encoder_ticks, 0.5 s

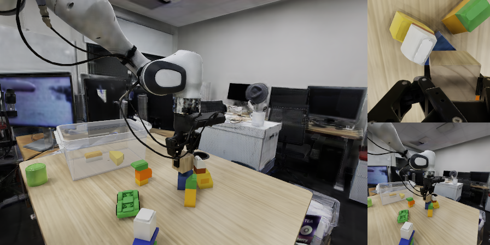R joints -6 27 -21 -105 13 129 -112, 582 -267 91, -1 0 -100, -98 17 1, 52. Camera 135 -585 356, 79 57 -23, 59 -80 5
1983,2350,1810,855,2202,3518,770,52

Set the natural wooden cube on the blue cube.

1978,2371,1815,861,2212,3535,765,74
